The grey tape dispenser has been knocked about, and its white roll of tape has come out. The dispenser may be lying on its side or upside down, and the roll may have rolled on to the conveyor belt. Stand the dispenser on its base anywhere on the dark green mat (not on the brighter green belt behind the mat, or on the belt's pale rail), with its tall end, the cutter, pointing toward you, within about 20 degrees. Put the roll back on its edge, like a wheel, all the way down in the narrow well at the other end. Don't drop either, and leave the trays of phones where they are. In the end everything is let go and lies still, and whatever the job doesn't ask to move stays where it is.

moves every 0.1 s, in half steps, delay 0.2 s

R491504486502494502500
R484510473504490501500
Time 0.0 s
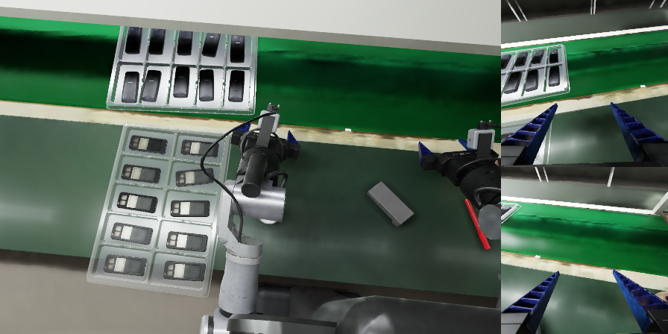C575 R625692321495558581600497508104e626658200 L514692332518557580597503476103e493659211

R476520452506484501494
R465522442509478504494e565466429
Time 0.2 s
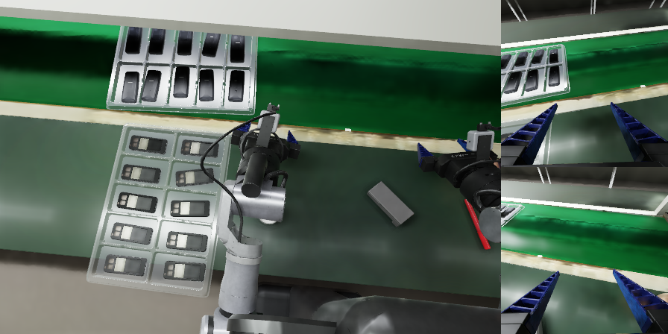C575 R624692319493557582599497510104e627657198 L514692332518557580597503476103e493659211

R474522446507482503500e567464441
R472522445507482503494
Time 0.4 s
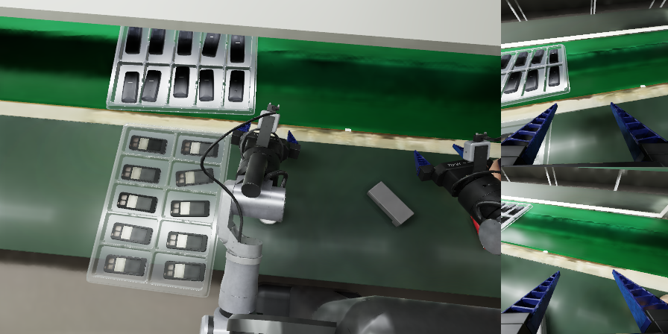C575 R620694313485553584598498519099e632654190 L514692332518557580597503476103e493659211

R463520440509478504495
R471526443507480503500
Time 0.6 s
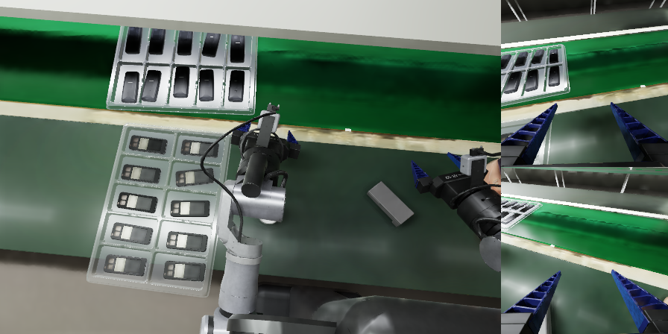C575 R618696309481551584597498523097e637651186 L514692332518557580597503476103e493659211

R471526443505482503495
R467526440507480505495
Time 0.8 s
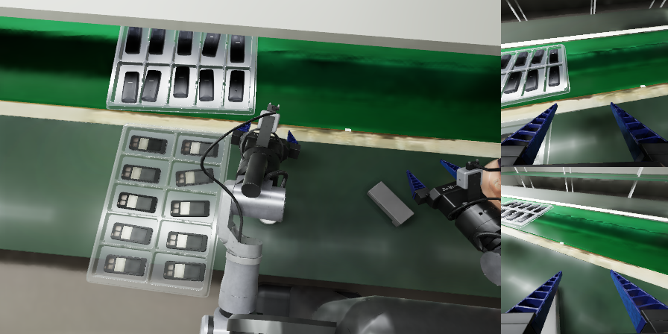C575 R614698303472547584595499532094e644646181 L514692332518557580597503476103e493659211

R469526441505480505500
R474528444505482503495
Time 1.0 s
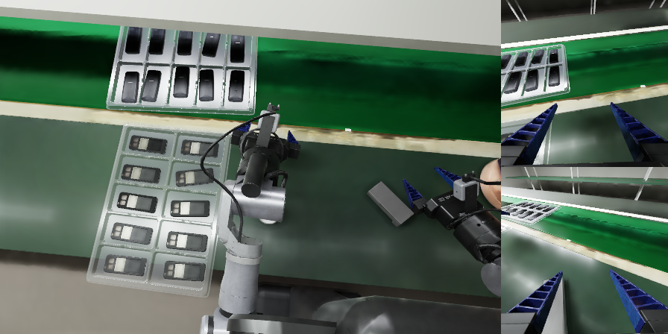C575 R610699297465543583592499539089e650642179 L514692332518557580597503476103e493659211

R473522450505482503495
R474520456505484503500
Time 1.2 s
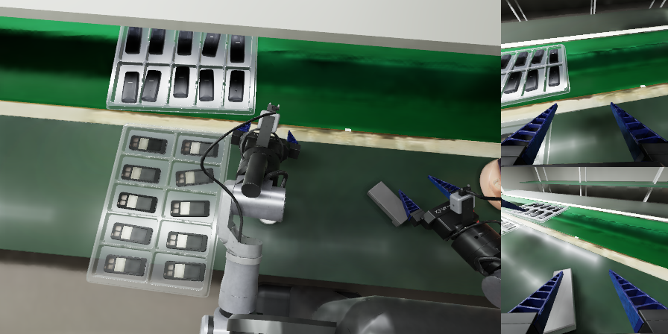C575 R607701292459540582590500544087e656638180 L514692332518557580597503476103e493659211

R481514467505488503500
R489512478500492502500
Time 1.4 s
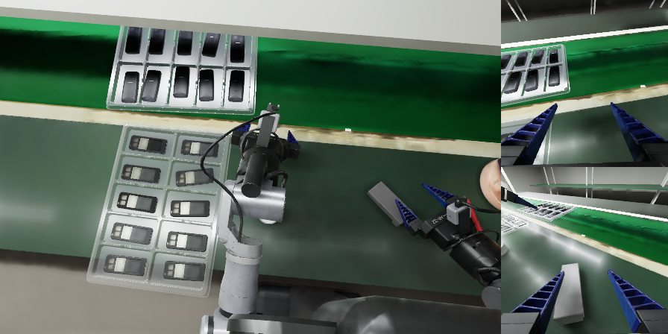C575 R605703288455539581587500548085e660635181 L514692332518557580597503476103e493659211

R492510483500494502500
R491506486502494502500
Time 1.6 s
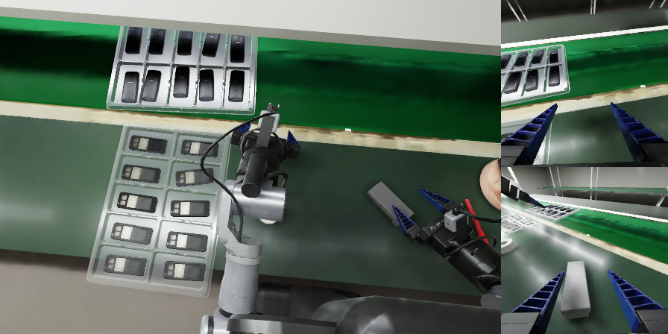C575 R603704285452537579586500552085e663633183 L514692332518557580597503476103e493659211

R490508482502494502500
R493506485502494502500
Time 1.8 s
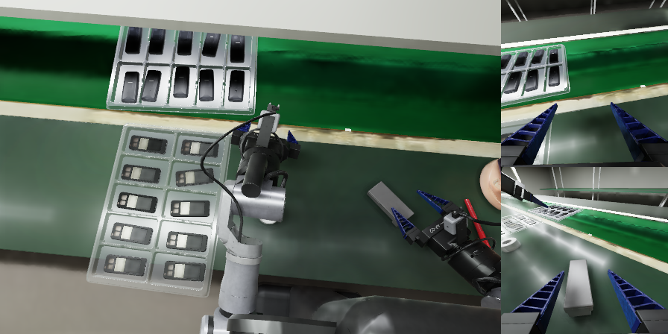C575 R603704284450536579584500553085e664633185 L514692332518557580597503476103e493659211

R495508487
R496506489500496500500
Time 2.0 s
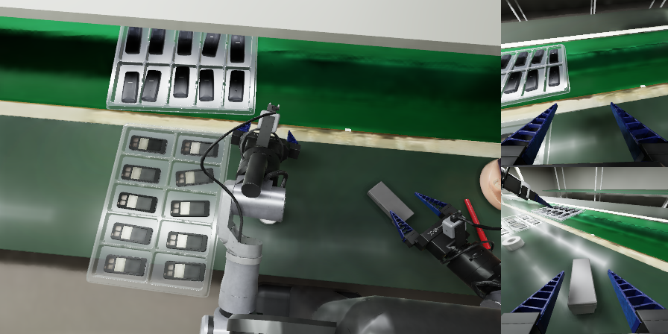C575 R602705282448535578583501555085e665632186 L514692332518557580597503476103e493659211

R493506487500494502500
R496506491
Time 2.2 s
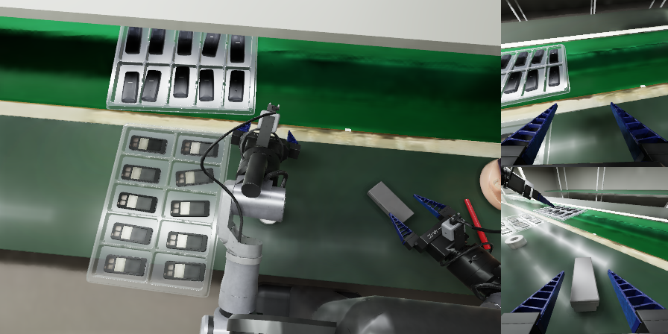C575 R601705281447535577583501556085e666632187 L514692332518557580597503476103e493659211

R499504496
hold
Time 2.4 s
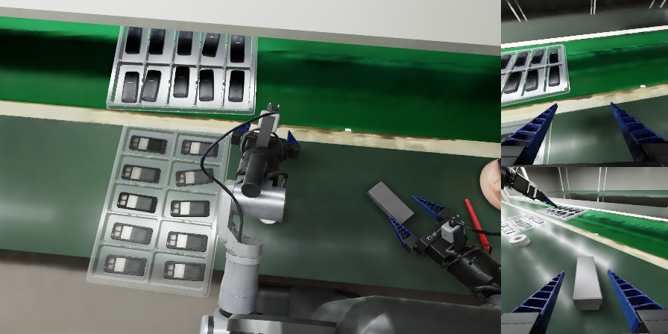C575 R600706280445534576581501558085e666631188 L514692332518557580597503476103e493659211

hold
hold
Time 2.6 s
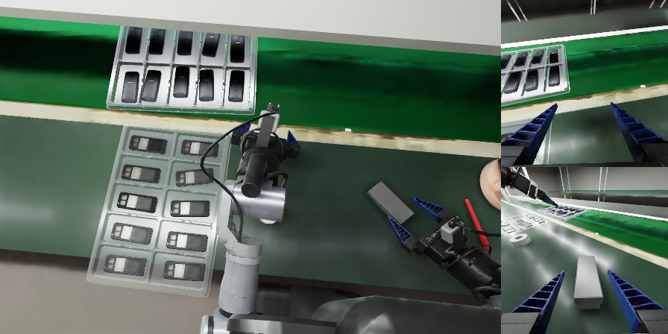C575 R600706279445534576581501558085e667631188 L514692332518557580597503476103e493659211

R497516507
R495530513502498500500
R488546521 Le466494505
R485558524500498498500 Le457492507
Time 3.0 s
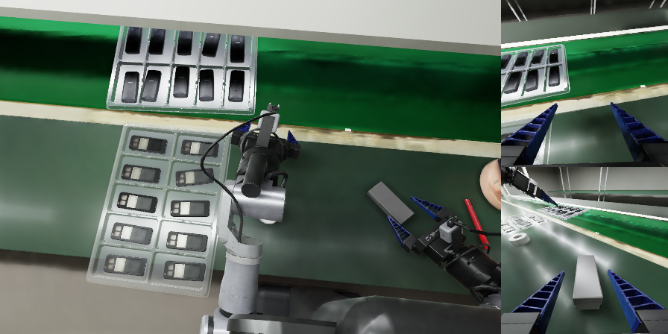C575 R600709281445534576581501559085e666633190 L514692332518557580597503476103e492658212

R484546522
R488530519
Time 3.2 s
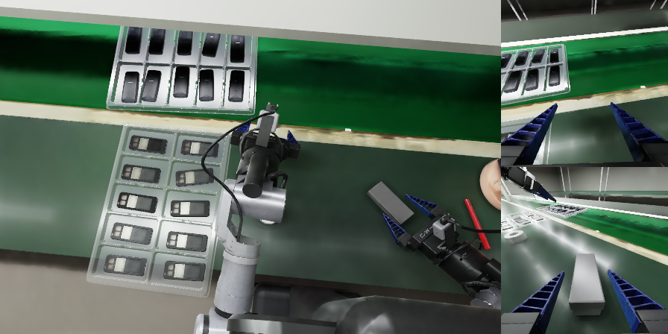C575 R598715283444534576581500559085e664637194 L514692332518557580597503476103e490658212

R492514510500500500460 Le473492506
R497504503500500500460 Le471492506
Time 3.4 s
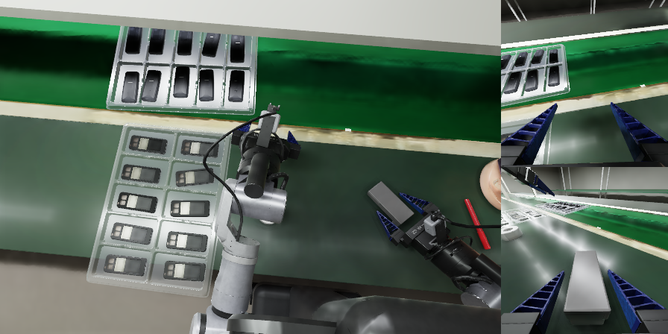C575 R597718285444534576580500559085e662639196 L514692332518557580597503476103e489658212

R500500500500500500460
R498500500500500502460
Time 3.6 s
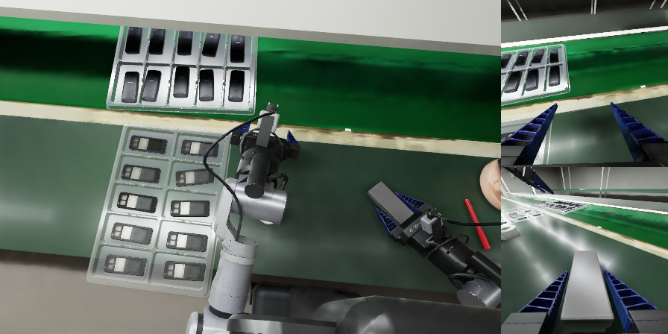C575 R597718285444534575580500559052e661640197 L514692332518557580597503476103e487657212

R498500500500500502460
R500500500500500500460
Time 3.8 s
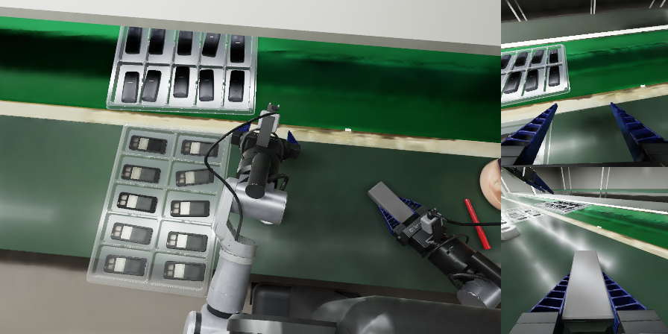C575 R597718285444534576580500559051e661640197 L514692332518557580597503476103e487657213

R500500500498500500460
R498478500495498497490 L499504488500502500500
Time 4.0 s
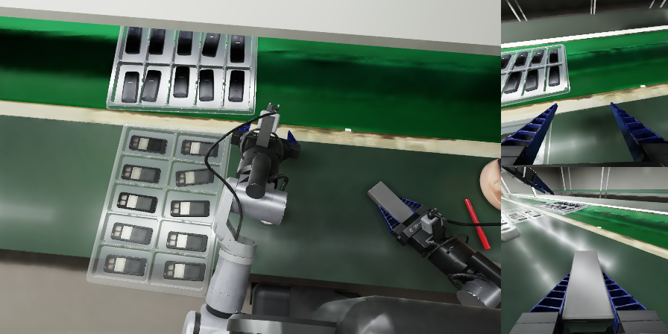C575 R596718286444534576580500559051e661640197 L514692332518557580597503476103e486657213

R498456500493498495490 L497506478498506500500
R495430507490496492490 L497510466496508501500e459484480
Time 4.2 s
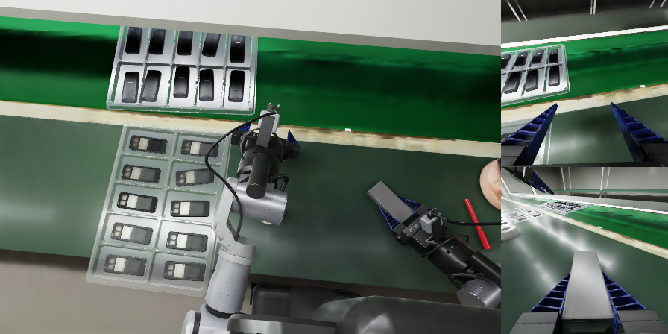C575 R597718285444537574580501560051e662639196 L514692331519556580597503476103e485657212

R494420509485496489490 L496510464498510500500e456480477
R494436511492498491490 L500510471498508500500
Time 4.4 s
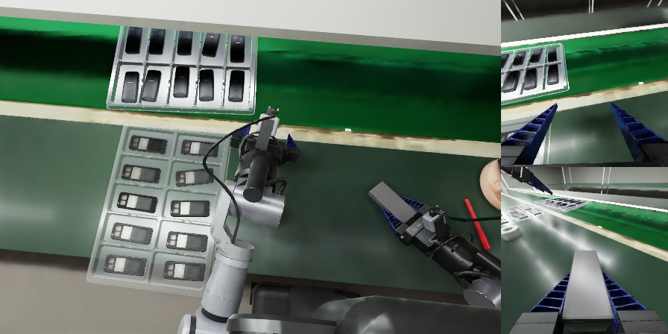C575 R597714285444541572580501561051e664637194 L514693329520557579596503474103e483656211

R496464509487496488490 L496512464496508501500
R497486503475492481490 L497512449496514501500
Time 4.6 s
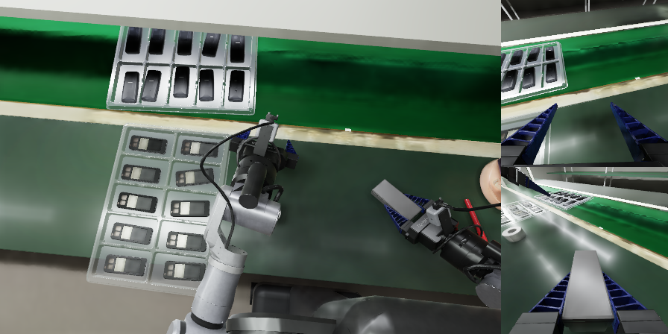C575 R596707285445547569579500562051e664635190 L514694326523558578595503470103e479654209

R494482511475492479490 L493518438496516501500
R493484514477492478490 L495518436496516501500
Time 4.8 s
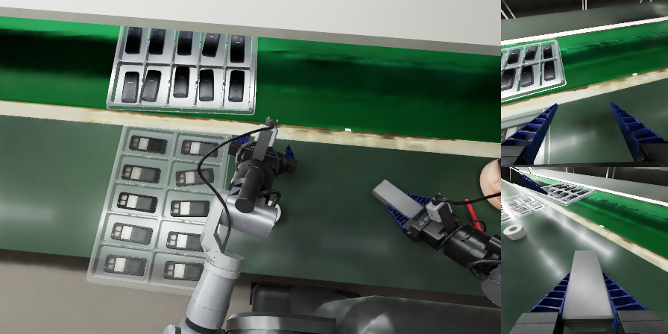C575 R597707284448559562577501564051e663636190 L513695320527559576594503465103e475651205

R492488512477490476490 L494520434494516501495
R492488512476490474490 L495520436494516501495
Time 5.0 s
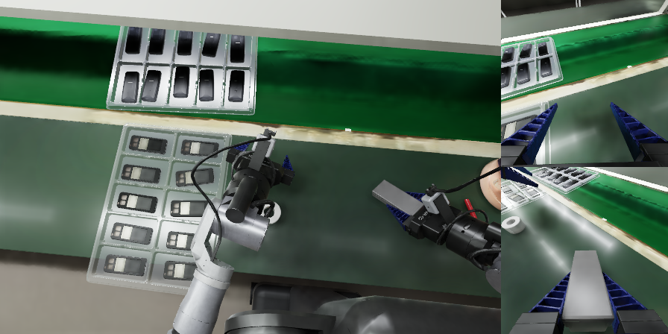C575 R596706285452569554575501566051e663638195 L513697314531560574592502460103e470648201

R490488512476490474490 L495520436496514501500
R490490510477490476490 L494520434496516501500
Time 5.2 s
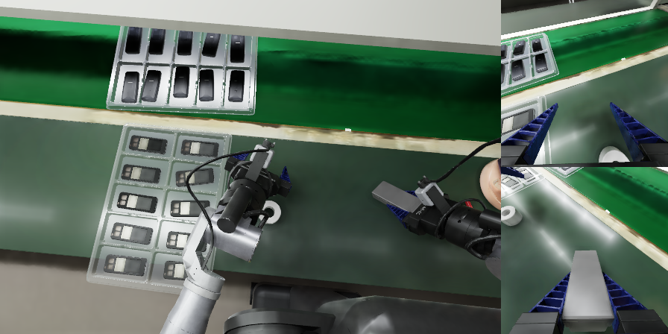C575 R597706285456576547574501568051e662640200 L512698309534561572590502456101e466644199

R492492510476490474490 L494520434494516501500
R496496509476490472490 L495520436495516503500
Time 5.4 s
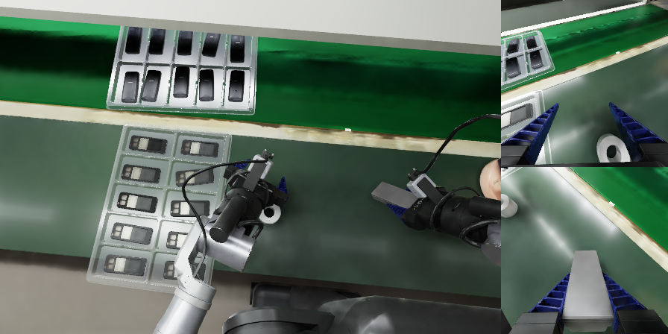C575 R596706285464586536571501571051e660642212 L512701302539562568586502449099e461638195

R494494509476490472490 L496518435495516503500
R496496509476490472490 L496518433494516501500
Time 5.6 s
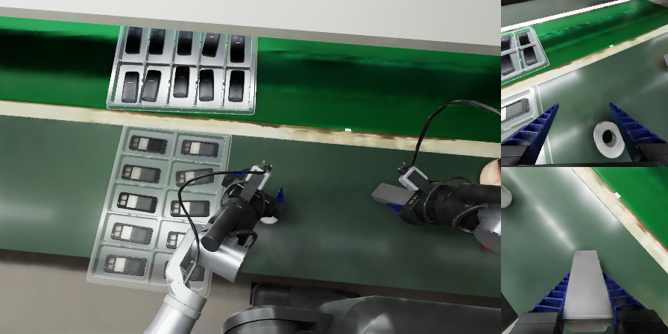C575 R596706286472592526568500573051e657643223 L511702295542563565583502445099e457633194

R496496509478490472490 L496518435496516501495
R498498509480492474490 L493520440496514501495
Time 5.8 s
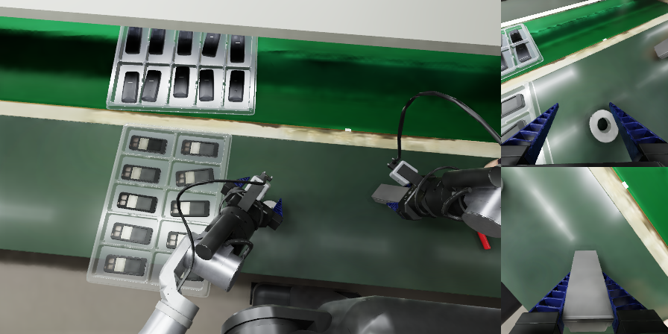C575 R596705286478596518566501575051e653643230 L511703291544564563581502441099e454629193

R497498507486494483490e482470567 L493516459496508501500
R499500504488496484490e487462562 L495514466497506503500
